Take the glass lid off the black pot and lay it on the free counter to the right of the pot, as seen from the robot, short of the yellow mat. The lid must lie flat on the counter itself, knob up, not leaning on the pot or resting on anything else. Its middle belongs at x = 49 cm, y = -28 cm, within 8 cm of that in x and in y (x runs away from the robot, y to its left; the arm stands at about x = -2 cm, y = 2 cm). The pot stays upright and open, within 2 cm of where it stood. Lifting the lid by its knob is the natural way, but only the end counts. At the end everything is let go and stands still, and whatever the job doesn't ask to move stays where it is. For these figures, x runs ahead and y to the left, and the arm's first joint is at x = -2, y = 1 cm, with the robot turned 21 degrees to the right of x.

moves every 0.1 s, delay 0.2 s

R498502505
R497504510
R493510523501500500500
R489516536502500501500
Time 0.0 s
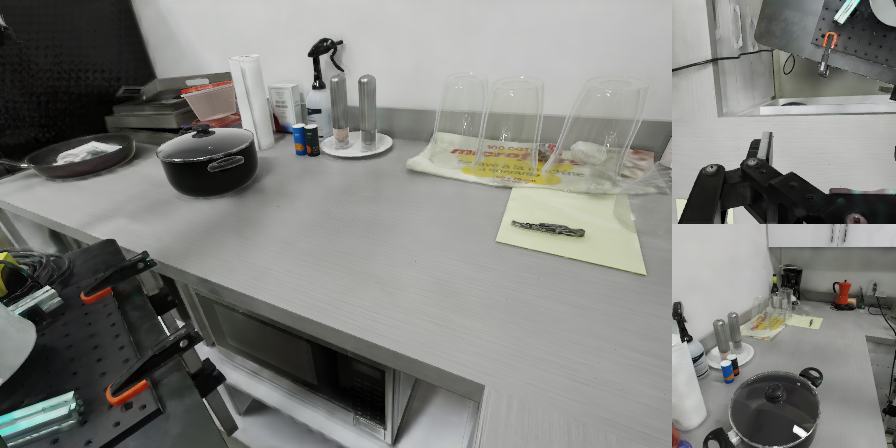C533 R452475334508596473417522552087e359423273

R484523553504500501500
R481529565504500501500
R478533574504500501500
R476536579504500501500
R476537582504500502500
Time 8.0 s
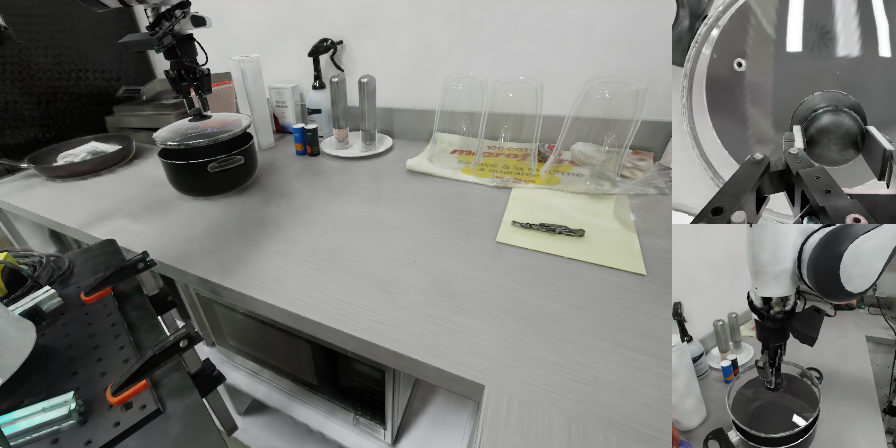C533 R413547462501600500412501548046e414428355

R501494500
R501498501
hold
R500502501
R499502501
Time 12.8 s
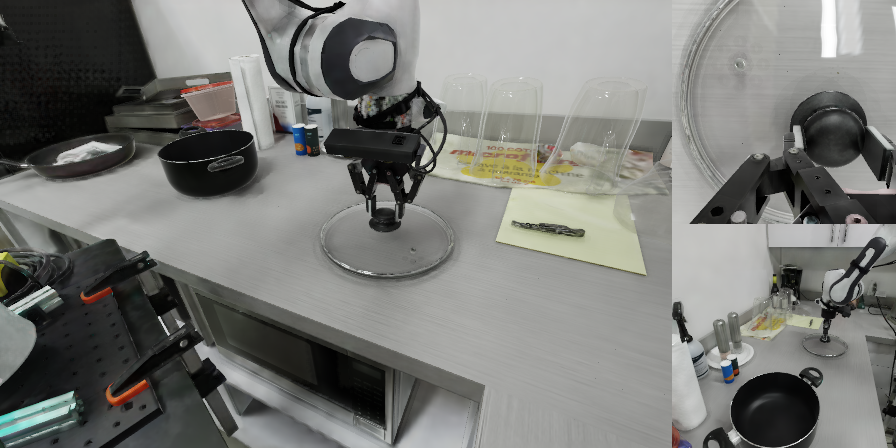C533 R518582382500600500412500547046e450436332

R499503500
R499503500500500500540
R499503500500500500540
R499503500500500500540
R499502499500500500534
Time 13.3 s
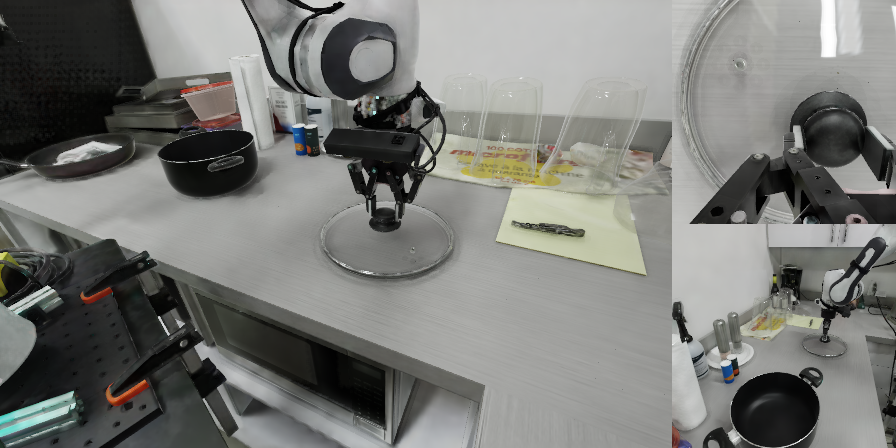C533 R518582382500600500412500547050e450437332

R499494499500500500524
R500487499500500500514
R500471499500500500505
R499456499
R496440497
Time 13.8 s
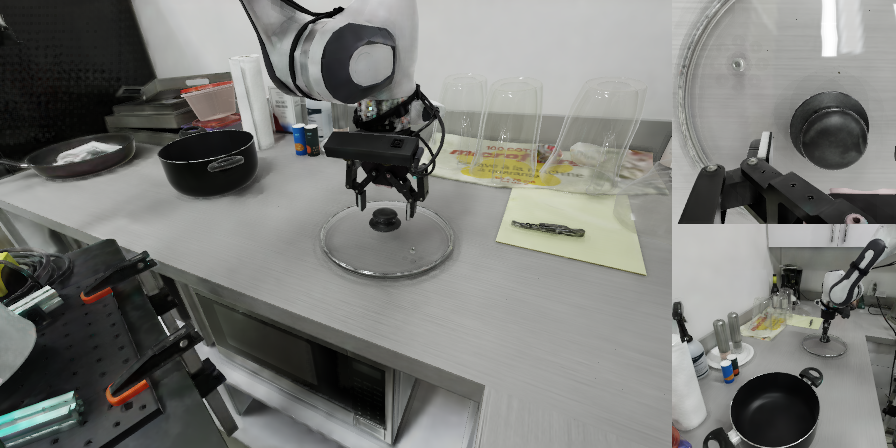C533 R519583382500600500412500547087e450436332

R493431497
R489434497
R486441496500500503500
R484457495500500504500
R483470495501500504500
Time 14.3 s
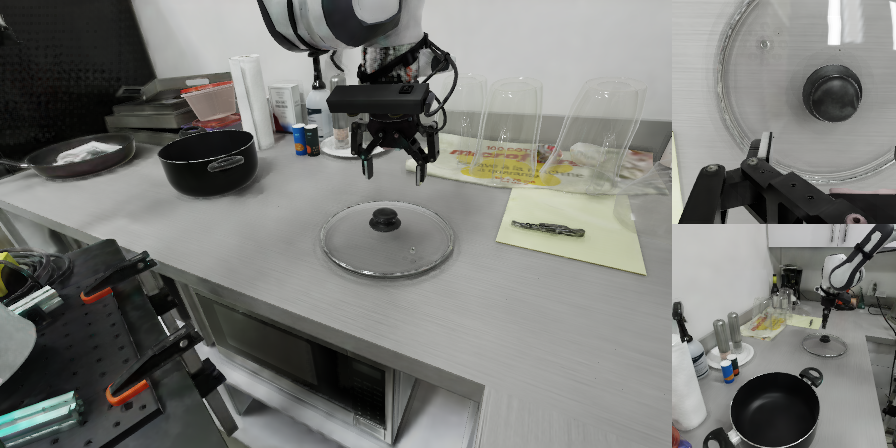C533 R522567383503600499412503547087e444430330

R482483495501499504500
R483490495501499504500
R483493496501499504500
R484494496501499504500
R485493496501499504500
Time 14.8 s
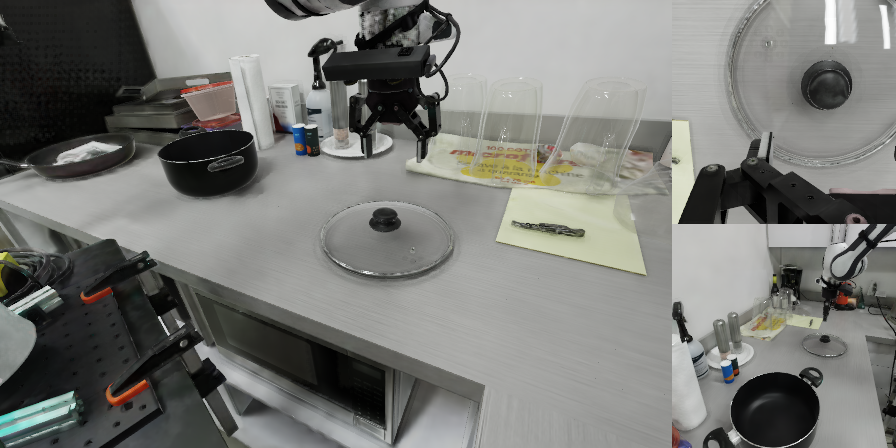C533 R522557383503600498412504548087e440425328

R485493496501499504500
R488493497501499503500
R492494497
R496496497
R498499499
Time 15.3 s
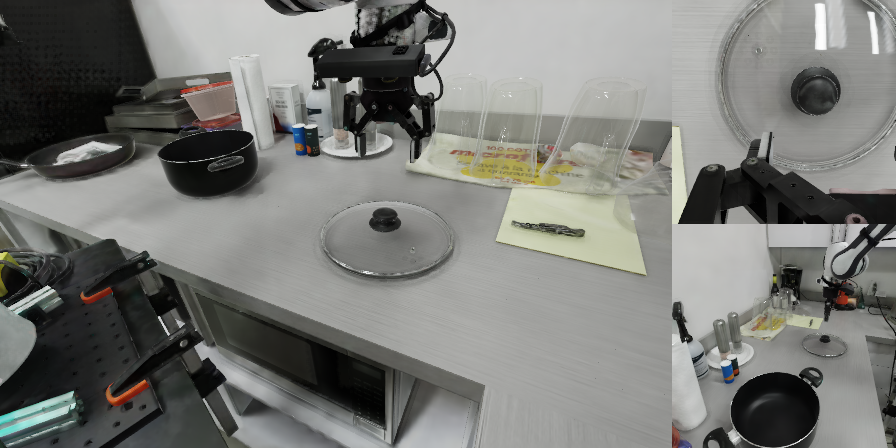C533 R519556382501600499412501548087e439424327

hold
R501502501
R502502501
R502501501
R502501501
R502501501
R502501501
R502501501
R502501501
R502501501
R502501501
R502501501
R502501501
R502501501
R502501501
R502501501
R502501501
R502501501
hold
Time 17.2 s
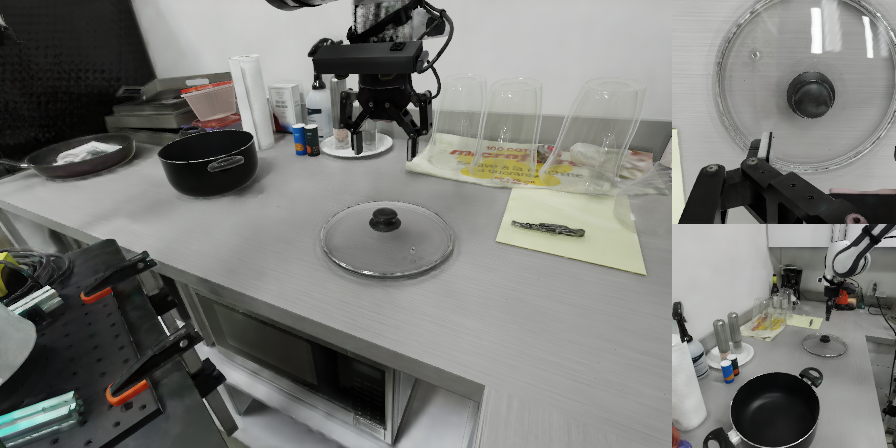C533 R518555381500600499412500547087e437423326

hold
hold
hold
hold
hold
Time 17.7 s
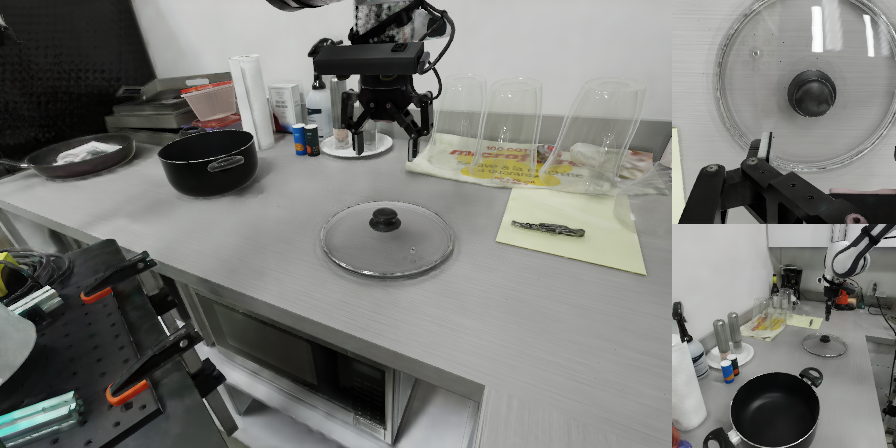C533 R518555382500600499412500547087e438424326

hold
hold
hold
hold
hold
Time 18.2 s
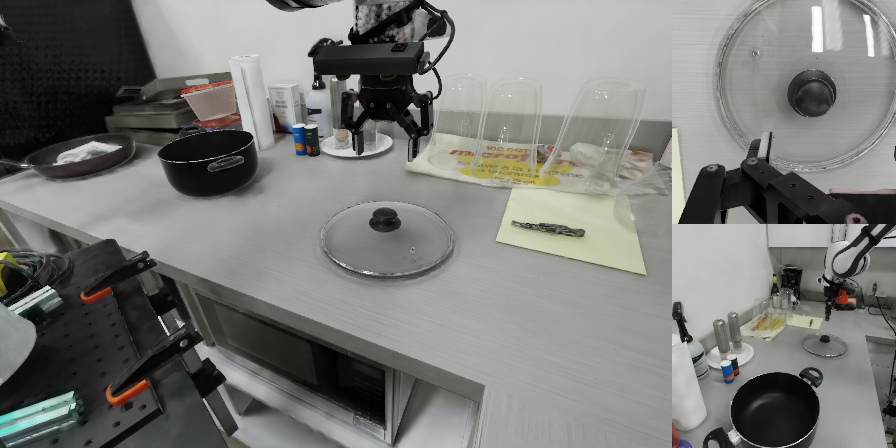C533 R518555382500600499412500547087e438424326

done
